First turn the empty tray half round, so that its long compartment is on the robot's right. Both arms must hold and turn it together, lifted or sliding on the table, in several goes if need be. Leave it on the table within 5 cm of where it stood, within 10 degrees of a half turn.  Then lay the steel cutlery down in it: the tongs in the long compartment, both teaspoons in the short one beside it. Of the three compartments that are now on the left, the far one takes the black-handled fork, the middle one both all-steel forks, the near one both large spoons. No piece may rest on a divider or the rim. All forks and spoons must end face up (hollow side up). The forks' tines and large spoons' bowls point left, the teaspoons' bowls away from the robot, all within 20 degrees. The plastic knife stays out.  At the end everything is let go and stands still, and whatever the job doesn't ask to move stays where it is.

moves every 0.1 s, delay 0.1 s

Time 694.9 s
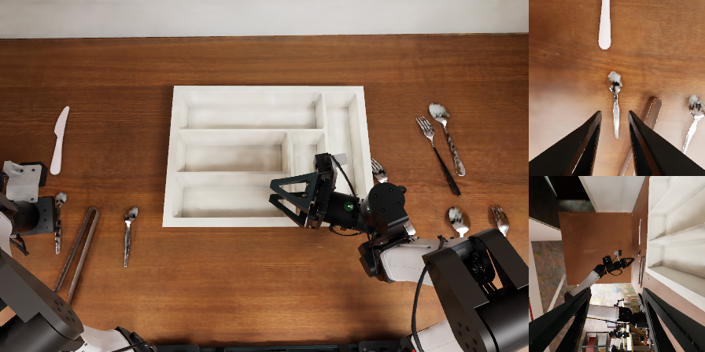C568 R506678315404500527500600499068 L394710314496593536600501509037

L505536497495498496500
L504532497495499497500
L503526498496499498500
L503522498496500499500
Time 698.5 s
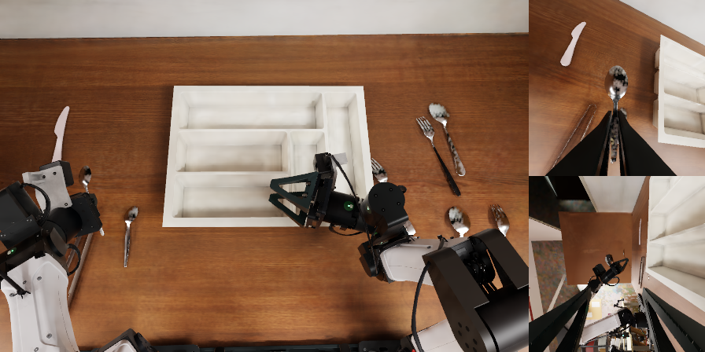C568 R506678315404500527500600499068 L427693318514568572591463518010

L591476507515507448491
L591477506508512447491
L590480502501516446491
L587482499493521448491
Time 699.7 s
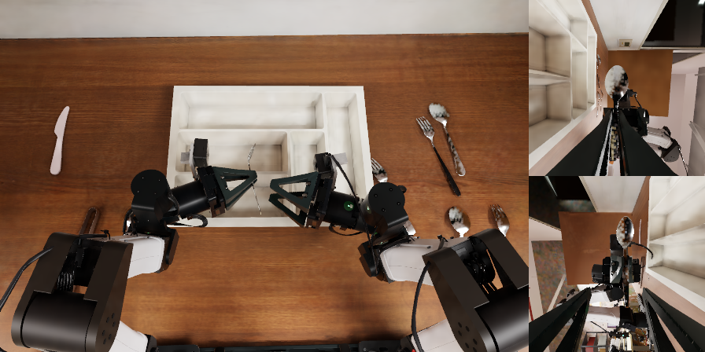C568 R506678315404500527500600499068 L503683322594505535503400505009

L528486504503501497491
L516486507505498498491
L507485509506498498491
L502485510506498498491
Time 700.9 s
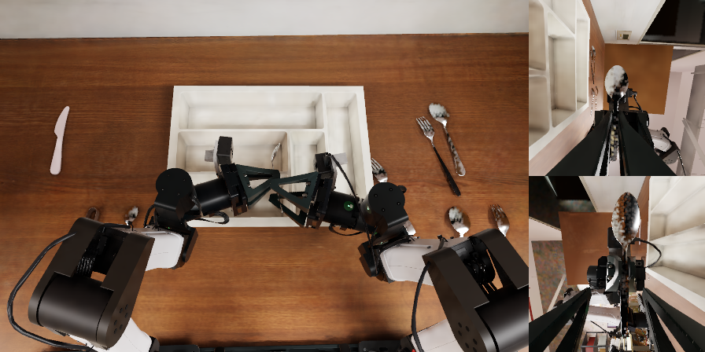C568 R506678315404500527500600499068 L510680323594502534501400504009

L500496500
hold
hold
L500502500
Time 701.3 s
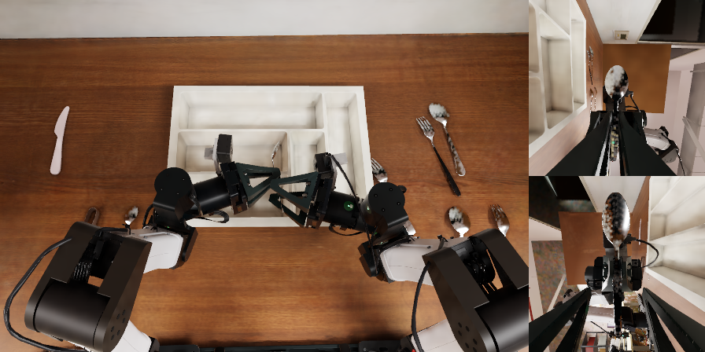C568 R506678315404500527500600499068 L510679324594501534501400502009

hold
hold
hold
R500500500500500500460
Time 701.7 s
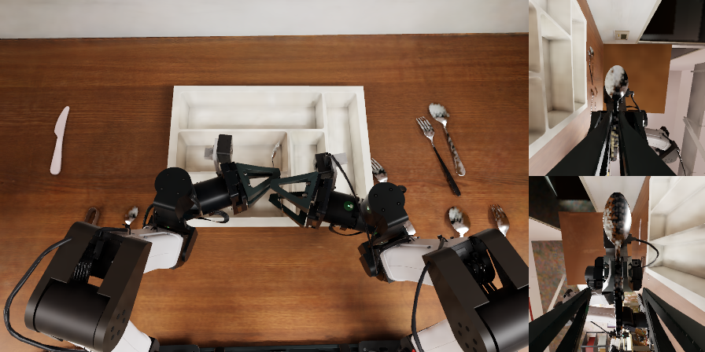C568 R506678315404500527500600499068 L510679324594502534501400502009

R500500500500500500460
R500500500500500500460
R500500500500500500471
R500500499500500500485
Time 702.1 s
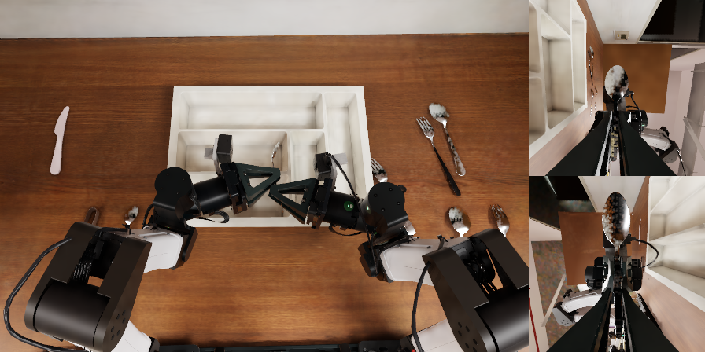C568 R506678315404501527500600498010 L510679324594502534501400502009

R500499499501500500490
R500499500501500500490
R500499500501500500490
L500501499500500500521
L500501499500500500521
L500502499500500500515
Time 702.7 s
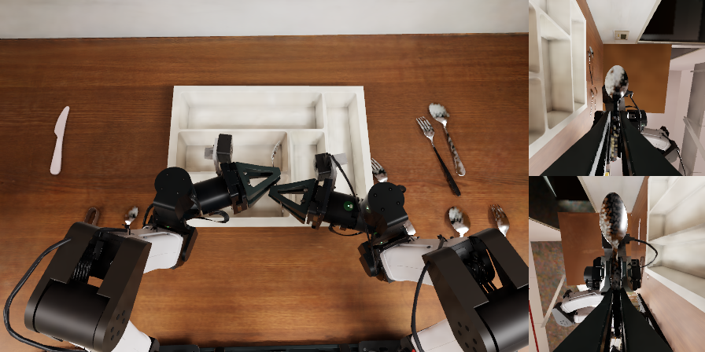C568 R506678315404501527500600499010 L510679324594502534501400502029

hold
hold
L500502499
R515496501501504498490 L484498499501500500500
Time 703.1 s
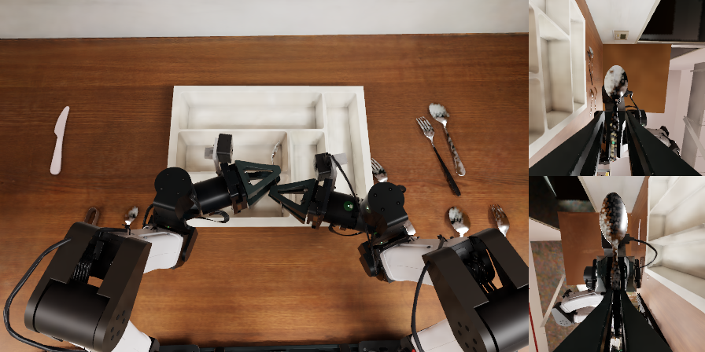C568 R506678315404501527501600499010 L510679324594501534501400501029

R530492502502507496490 L468495498502500500500
R532495504502513490490 L451495493506492505500
R526503504501516484490 L443496485510486511500
R521514506500516476490 L449500481513483517500
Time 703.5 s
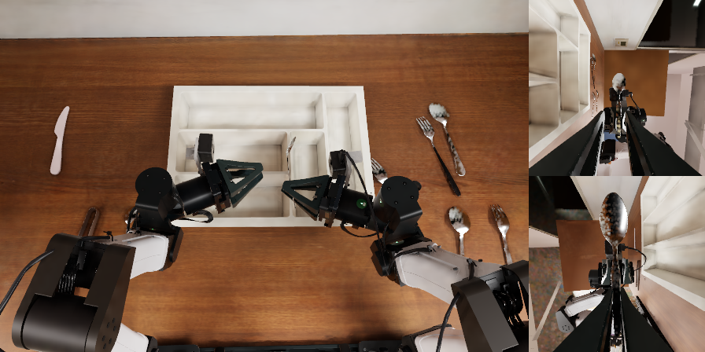C568 R512678316407512534510599493010 L497679323590505543505400502029

R521517514502518471490 L455503484516481522500
R520512521506515464490 L457509488515481526500
R521509526508512458490 L455512492514480530500
R522510526508506452490 L451515493511482535500
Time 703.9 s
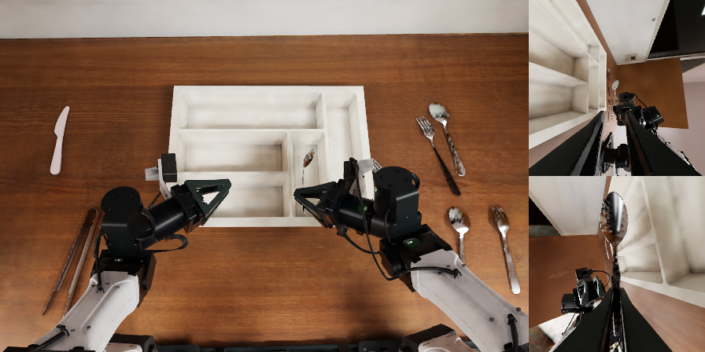C568 R519688317424549542544587477010 L484681317578522559528404498029

R524512527508501448490 L449517492508483539500
R525515527506495445490 L444516493506488545500
R527520525503491444490 L439510497505492550500
R526521526502486445490 L435507498501500553500
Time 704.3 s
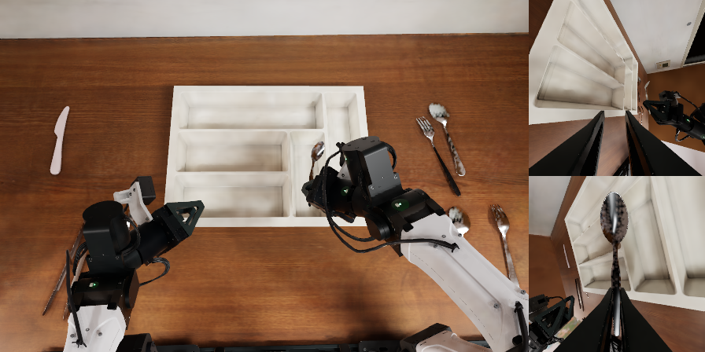C568 R524691321453580538579557478010 L470690310558550565559419510029

R525520528501482446490 L434509495496505554500
R517517530503485458490 L434511493490513551500
R511514531505488470490 L434514491485518549500
R509507521505494482490 L437523492483523543500
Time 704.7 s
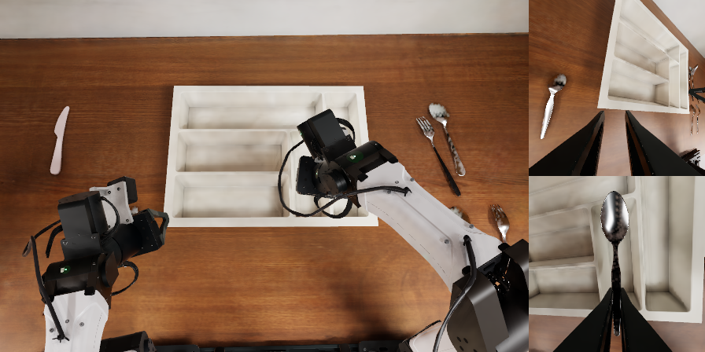C568 R528699330492595531599510495010 L450696305526583549592464512029

R508503510503497489490 L440530493482525539500
R506501503501499493490 L455530496487519528500
R503501502500500496490 L470525499494513519500
R502502501500500496490 L482512502499507511500
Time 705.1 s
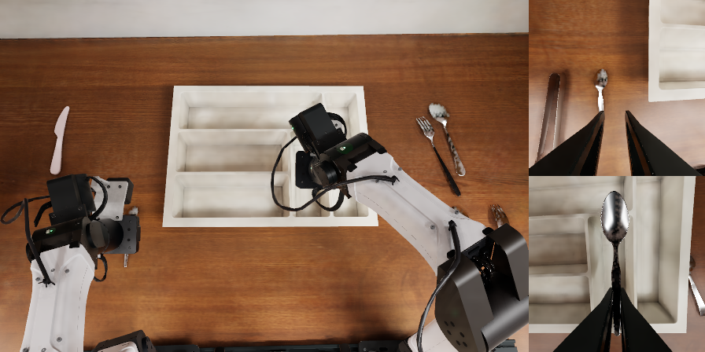C568 R529699333498594534600503498010 L436705305507594534600495494029

R502504500499500497490 L491509495498503505500
R502503499 L495509492496500502500
R501502499 L497508493497499500500
L497508493497498499500
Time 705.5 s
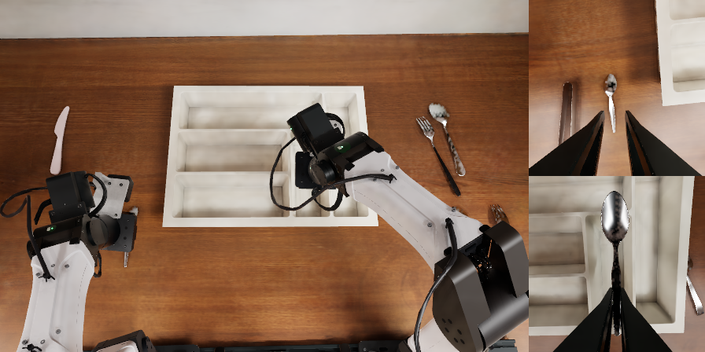C568 R530700332500594533600501498010 L434705306503594534600500490029

L498508493497498499500
L499506495498498499500
L499503497
L499502499
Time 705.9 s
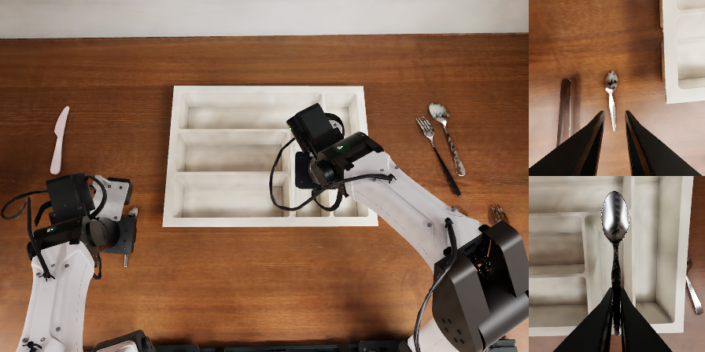C568 R530700332500594533600500498010 L434707304503595532600500491029

hold
hold
hold
hold
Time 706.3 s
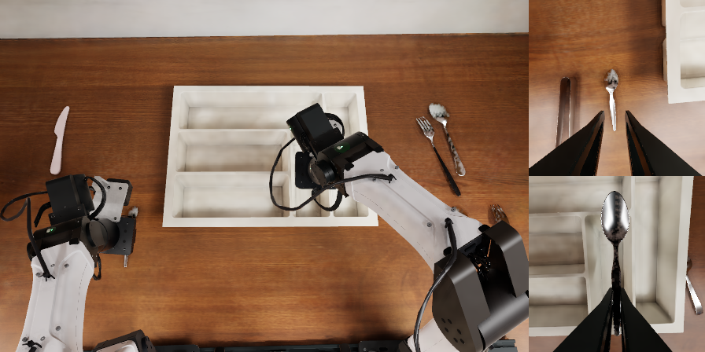C568 R530700332500594533600500498010 L434707304503595532600500491029

R498513499 L499514501499498499500
R496526498 L498529502498496499500
R497538495 L499536499497496499500
R503548487495501497490 L500534497497496499500
R506547487495501497490 L500523499499497500500
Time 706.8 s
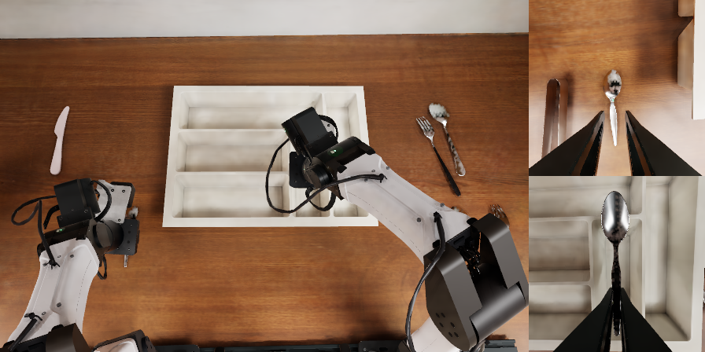C568 R527707334498593536600502499010 L433717306502595532600499494029

R506542489496502497490 L500515500
R507532491497502498490 L501507500
R506526492498502498490 L501503500
R507519491 L502503498
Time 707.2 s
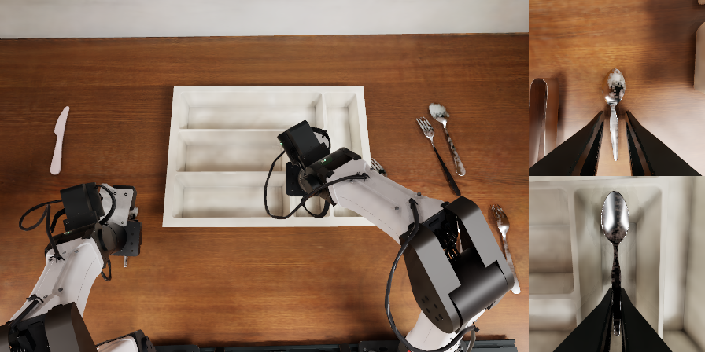C568 R526716335499594535600502499010 L432720306502594533600500496029

R508514490498501498490 L502503498
R508512490497501498490 L502503498
R507511490497501499490 L502503498
R507510491497501499490 L501503498
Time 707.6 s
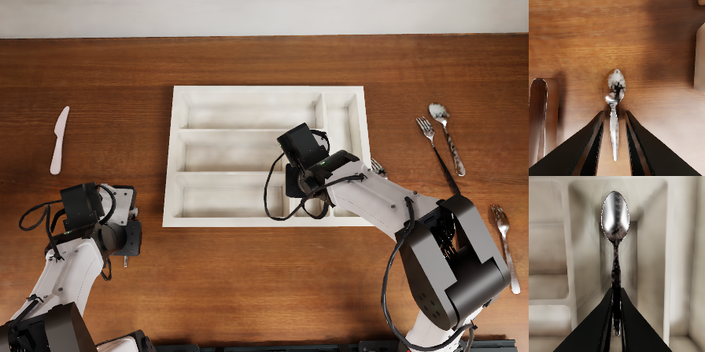C568 R526716335499594535600501499010 L432720306502594533600499496029

R507510491498501499490 L501503498
R506508492 L501503498
R504505495 L501503498
R502501499 L501503498
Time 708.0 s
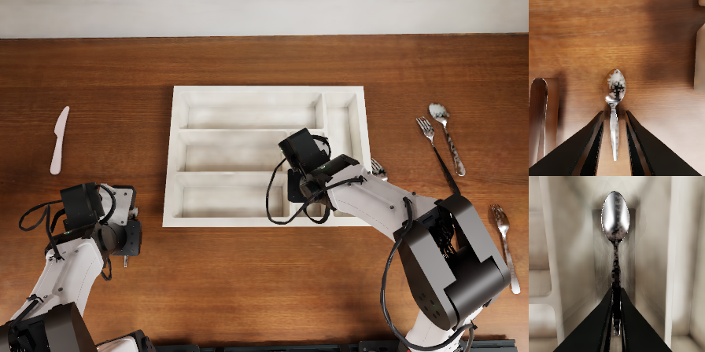C568 R528719332500594533600500499010 L432720306502594533600499496029

L501503498
L501503498
L501503498
R500499500500500500514 L501503498499500500479
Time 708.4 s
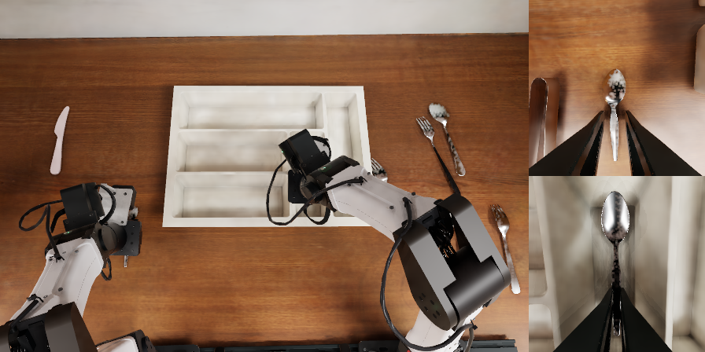C568 R528719332500594533600500498010 L432720306502594533600499496029

R500499500500500500509 L501503498499500500479
R500499500500500500506 L503503497499500499491
L504503497
L504503496
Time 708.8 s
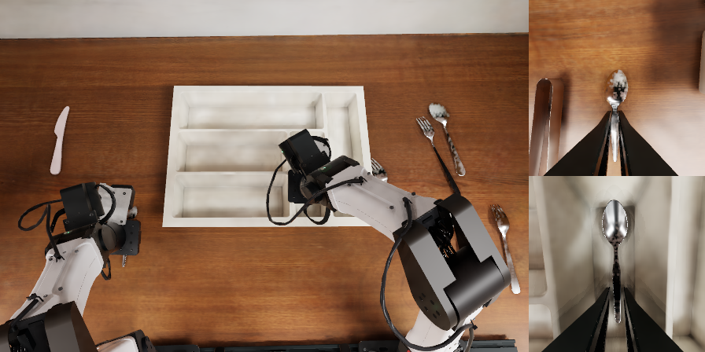C568 R528719332500594533600500498019 L431720307500594533600501497011

L504503497
L504503496
L504503496499501498489
L504503496499501498489
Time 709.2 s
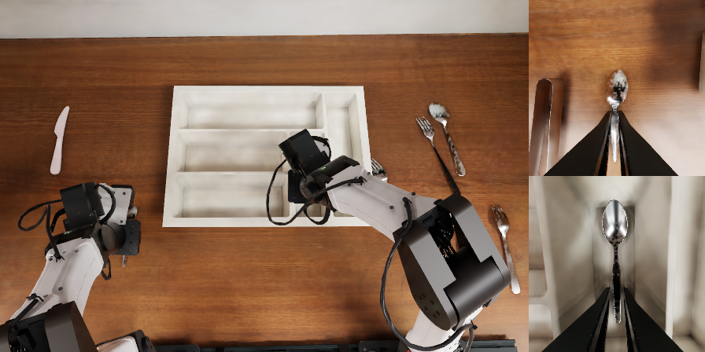C568 R528719332500594533600500498019 L431720307500594533600501497010

L504503496499501498490
L505503497
L505503497
R499477502 L504483497500501498490
R498456503502500501500 L503463498502501499490
R493430508506502508500 L508438505508499497490
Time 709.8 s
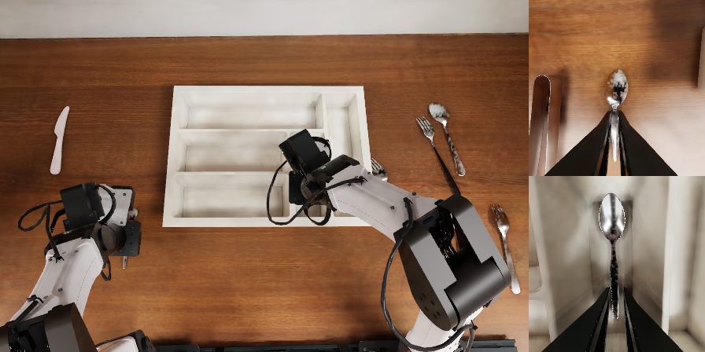C568 R529719329503596529600497499019 L433720303501596529600499497010

R486409517512505516500 L508416522517496496490
R480420511515510531509 L524420532528490486490
R478442503514513543509 L542434533534485475490
R482468489508513550512 L557453527531485462490
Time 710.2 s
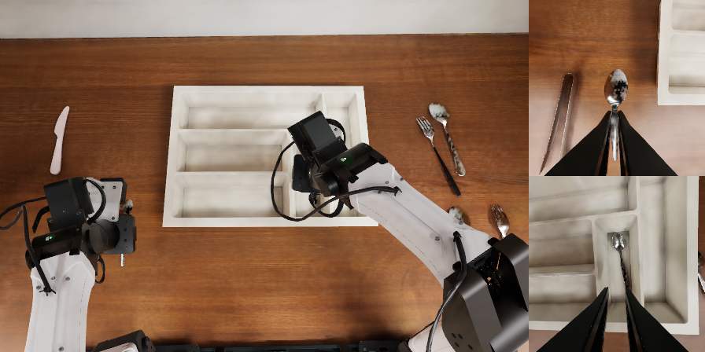C568 R525693333483587546597522493027 L438699308506588548599490504010

R484487477500510551508 L565469518524488453490
R481492473496504553512 L569478513516493447490
R478490472495500555509 L571478511511498444490
R478489470494494553513 L571477510505504443490
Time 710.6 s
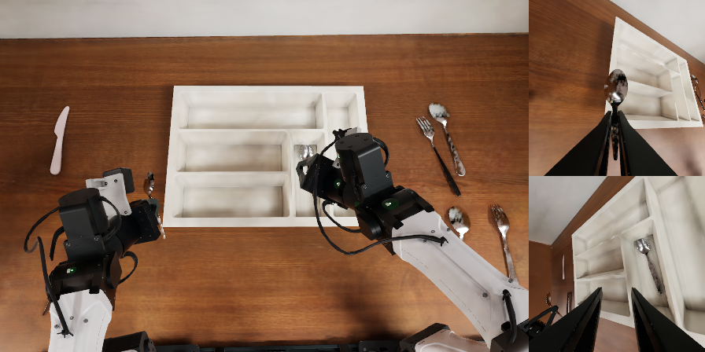C568 R522688329447562558570570489043 L456692316534561571584447506010

R477490467492488551509 L571479507499509443490
R478492466491483544512 L567483504492515447490
R480495466489479539508 L564487500487519451490
R480499467489475532511 L560485499484523457490
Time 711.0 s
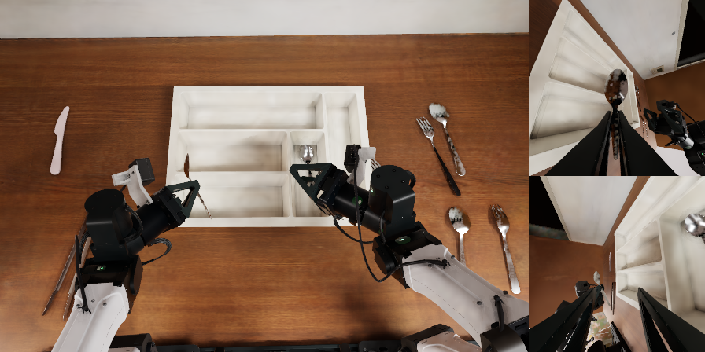C568 R516682324418523553528596500059 L476686323566530569546412494010

R481498467490473527508 L557484498482526461490
R474494471492476519507 L557480499483528467490
R469494475493480512500 L558473502485530472490
R476496483494487506500 L553474502491523481490
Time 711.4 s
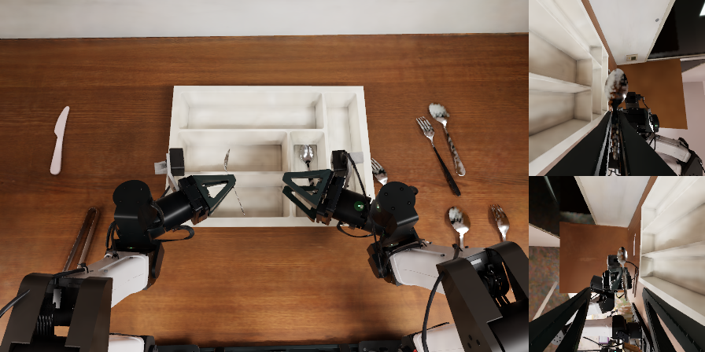C568 R509679317406502534503600502069 L494684324588509547511401500010

R485497491497492503500 L546479500495516488490
R493496498500495502500 L538485498499508494490
R495496500501496501500 L532486502502504496490
R495497500501496501500 L520486506504501498490
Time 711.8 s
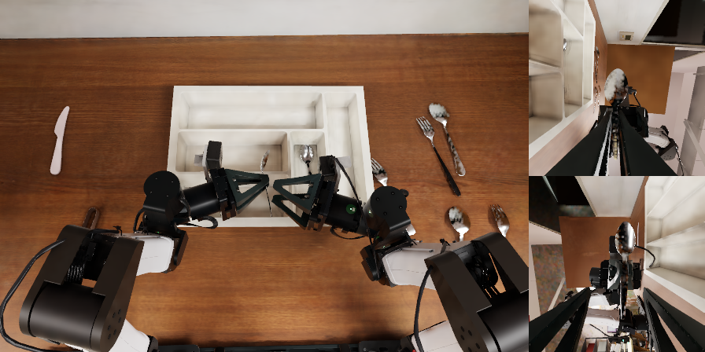C568 R507679315405501530501600497069 L507683321594504533502400507010

R495496500502496501500 L510485510505499498490
R495497500502497501500 L505484510506499498490
R497496500 L505485508506499498490
R498498500 L505485507506500499490
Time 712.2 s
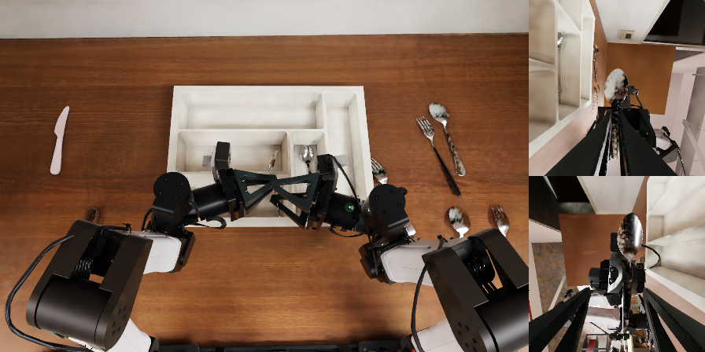C568 R506678315404500527500600498069 L509683322594504534502400507010

L505485507506500499490
L503487505505500499490
L502491502503500499490
L501494500
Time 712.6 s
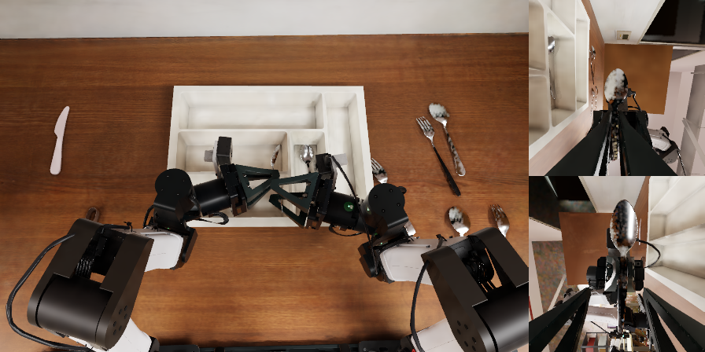C568 R506678315404500527500600499069 L510681323594502534501400504010

L501495500
L500495500
L500496500
L500496500
L500497500
L500497500
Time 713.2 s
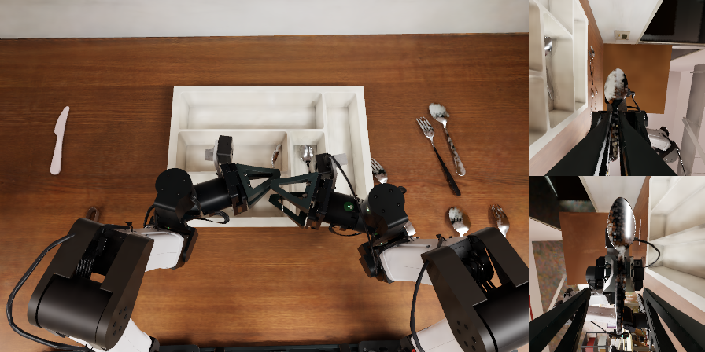C568 R506678315404500527500600499069 L510680324594501534500400503010

hold
hold
hold
hold
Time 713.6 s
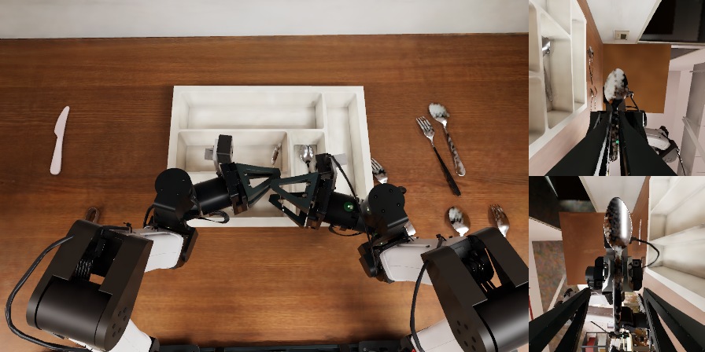C568 R506678315404500527500600499069 L510679324594501534500400502010

hold
R500500500500500500460
R500500500500500500460
R500500500500500500460
R500500500500500500469
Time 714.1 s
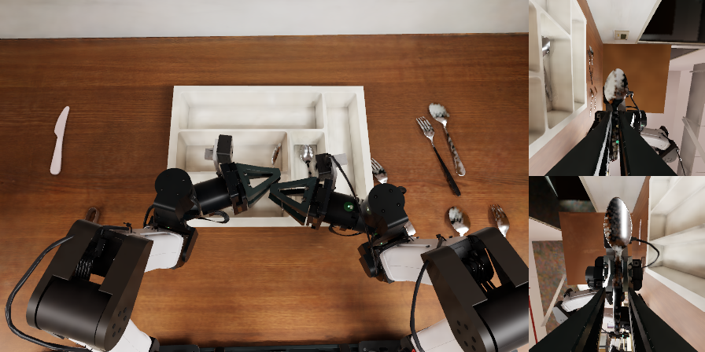C568 R506678315404500527500600499018 L510679324594501534500400503010

R500500500500500500482
R500499500500500500489
R500499500500500500489
R500499500500500500489
L500501500500500501520
L500501500500500501520
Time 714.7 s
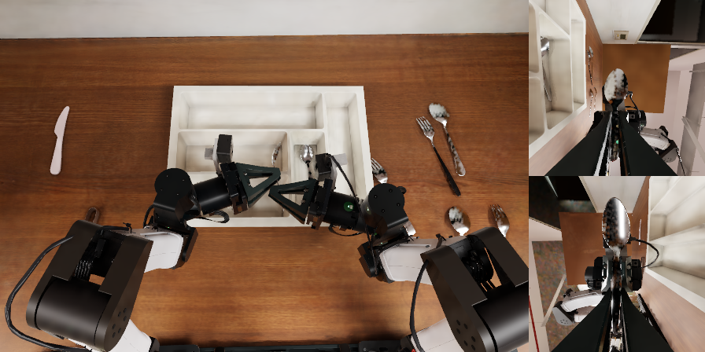C568 R506678315404500527500600499011 L510679324594501534500400502014

L500501500500500501515
hold
hold
hold
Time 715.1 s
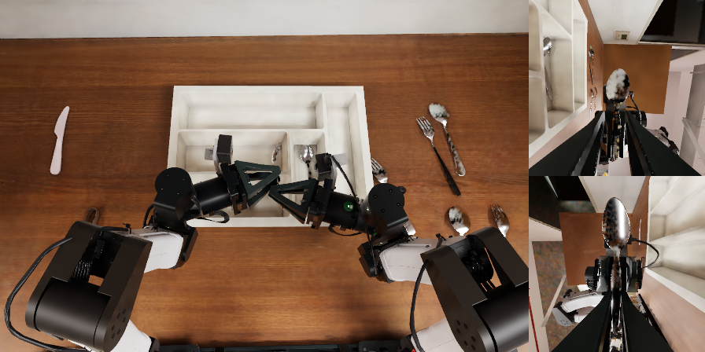C568 R506678315404500527500600499011 L510679324594502534501400503029

R515495500502503498490 L484496499503500500500
R529492500503506496490 L469493498504500500500
R531492501504511489490 L451494493509493505500
R526503500502515483490 L440500485512486511500
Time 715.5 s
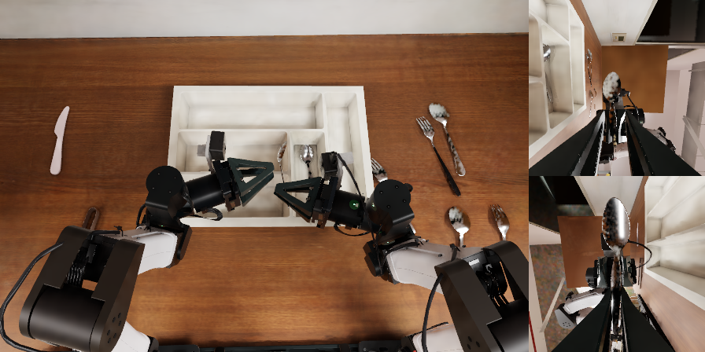C568 R511677315405507531505600493011 L502676325593500538501400498029

R520511502504516476490 L444508478514482517505
R520515510506517472490 L450511479517480521505
R520515517508514464490 L454515483517480525500
R519510521510510458490 L452518487516479527500
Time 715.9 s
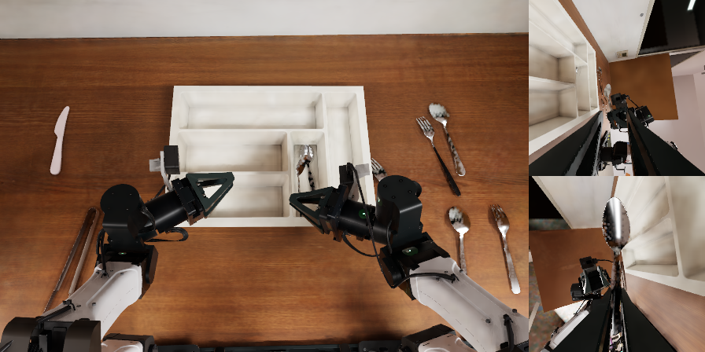C568 R516685313416539539533592479011 L486676318583511555520403489033

R521509523511504452490 L449520488514480531505
R523511524512500447490 L447523488511480534505
R524514524511493445490 L442525487509483539505
R526519522508489443490 L437526487506485543500
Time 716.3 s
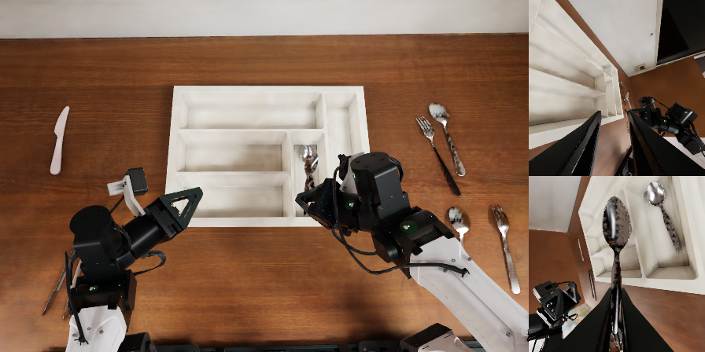C568 R520689315445575536574564480011 L469682312562530572551415491039

R525521524506484444490 L430523486502490548505
R523521526505481445490 L425515486500495552500
R516519530507484458490 L421514484495504553506
R510517532508487469490 L419517482489511552505
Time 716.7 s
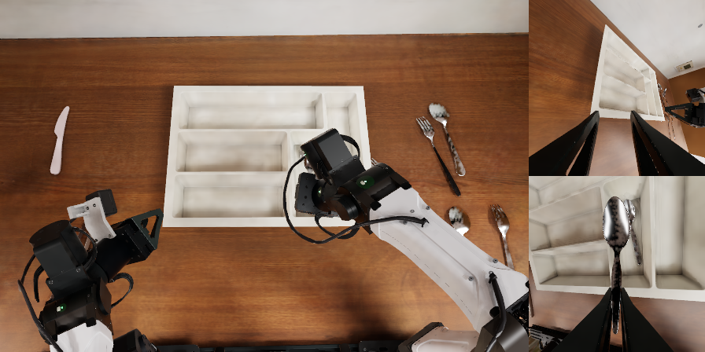C568 R524696319485595529598517497011 L446689305533558574583445506045

R509510523507492481490 L419521480484519546506
R509505514504496488490 L421522476481525542500
R508503507502498492490 L428529479483528534500
R506503506502499495490 L436536482484528529500
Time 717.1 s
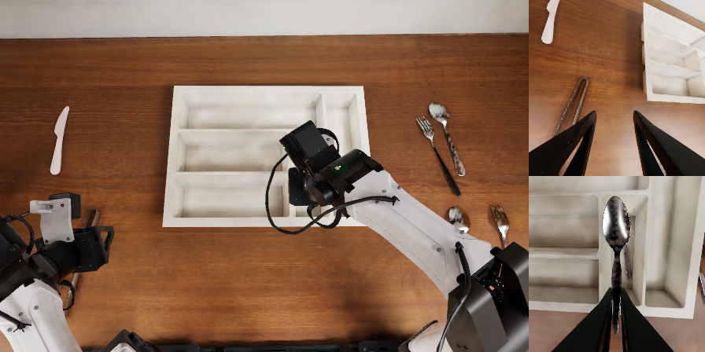C568 R525697324495594533600504504011 L421695299516582555598481499050

R505505504501500495490 L457537487489521520500
R505505503500500496490 L473532493494514514500
R504505502500500497490 L487519496498507507500
R502502502 L497515494497503500500
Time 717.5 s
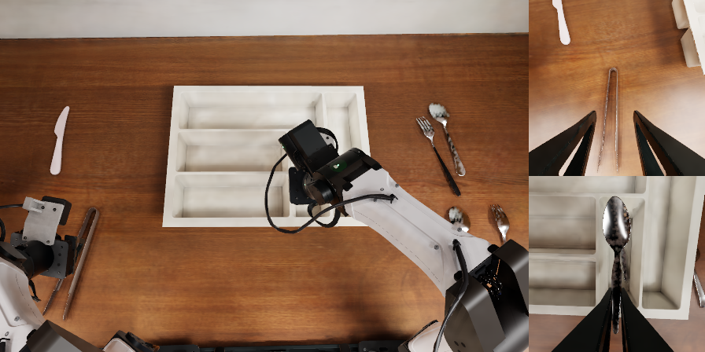C568 R526698325498594533600501504011 L409702298508588547598501481050

L502514492497500497500
L502513493497499496500
L502513493497498496500
L502513493497498496500
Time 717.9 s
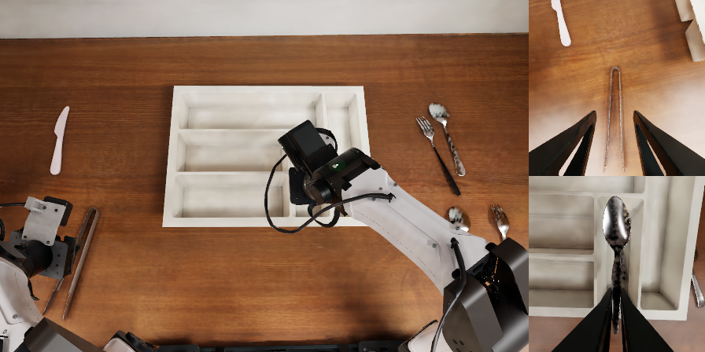C568 R527699325499594533600500504011 L409703298508588546598502479050

L503511494498498496500
L503508496499499497500
L503504498
L502502500
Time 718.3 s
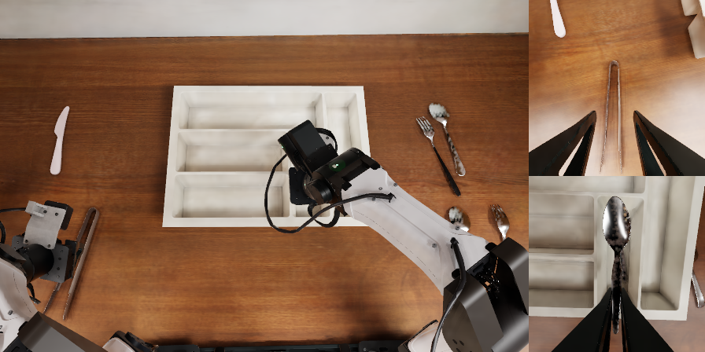C568 R527699325499594533600500504011 L409706296510589544598499481050

hold
hold
hold
R500513500 L501513499
R500526500 L500527498500500498500
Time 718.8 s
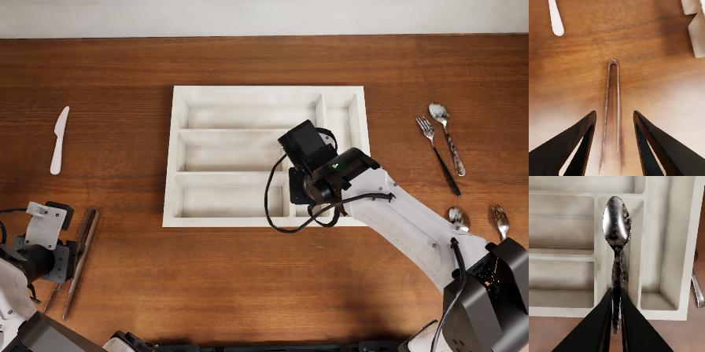C568 R526698326497594535600501504011 L409707297509589545598500481050

R504539495497499498490 L502534496498500497500
R509551487494499496490 L502532497
R509549486494499496490 L501521500500501500500
R509543486495499496490 L500515500
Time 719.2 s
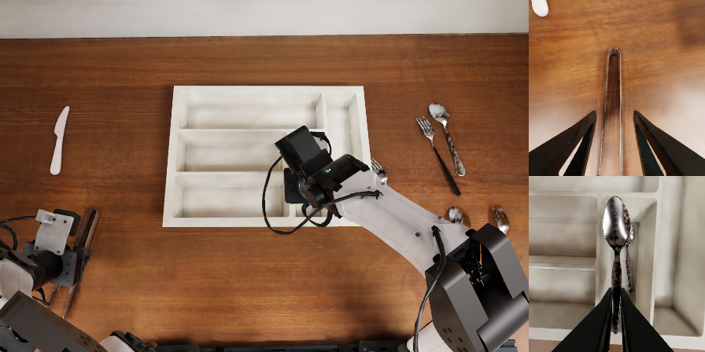C568 R524709329496593537600502505011 L409718296511589544598498481050

R509533488495499497490 L500507500
R508527489496500498490 L501503500
R508520489496500498490
R509516487496500498490
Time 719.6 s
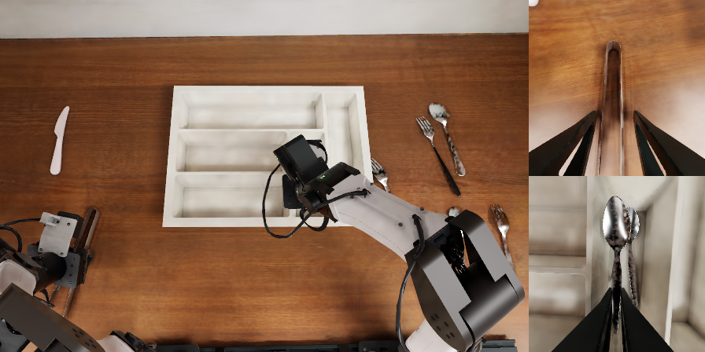C568 R524715329496593537600502505011 L409720296511589544598497481050

R509514487496500498490
R509513487496500498490
R509512488496500498490
R509512488496500498490
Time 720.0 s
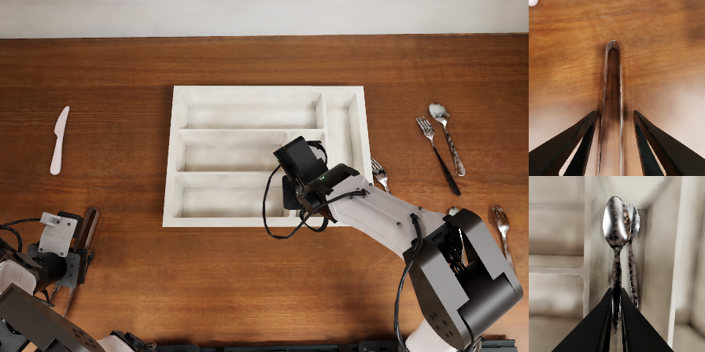C568 R524716328496593536600502505011 L409720296511589544598498481050

R507509490497500498490
R504505495
R502502498
hold
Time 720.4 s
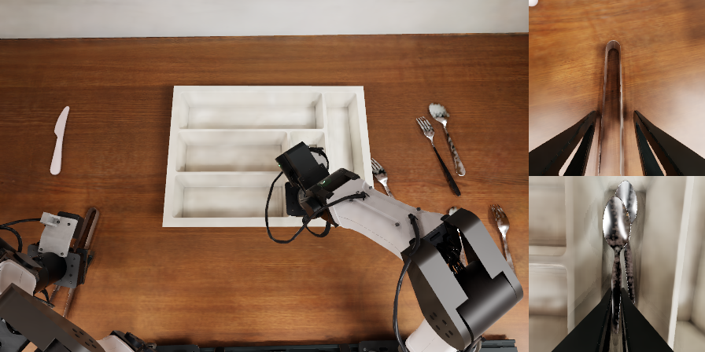C568 R526718326498594534600500505011 L409720296511589544598498481050

hold
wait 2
R500499500500500500514 L500499500500500501460
R500499500500500500509 L500499500500500501460
R500500500500500500506 L500500500500500500478
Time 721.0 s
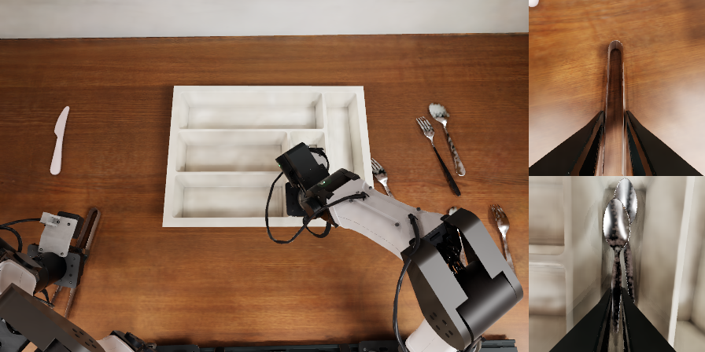C568 R526718326498594534600500505021 L409720296511589545598498481013

L499499500500500500495
hold
hold
hold
